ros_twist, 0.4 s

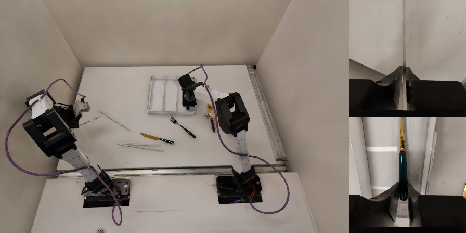R 447 -93 32, 47 1 -88, -2 -100 -2, 15. L 293 480 97, 22 -37 -90, -87 -50 -1, 5. Camera -186 10 954, 52 -2 -86, -3 -100 1

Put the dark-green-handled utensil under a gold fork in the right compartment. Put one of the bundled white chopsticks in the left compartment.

right_twist: {linear: {x: 0.001, y: -0.001, z: -0.017}, angular: {x: 0.00, y: 0.01, z: 0.00}}
right_gripper: {position: 0.000}
left_twist: {linear: {x: 0.000, y: 0.000, z: 0.000}, angular: {x: 0.00, y: 0.00, z: 0.00}}
left_gripper: {position: 0.000}
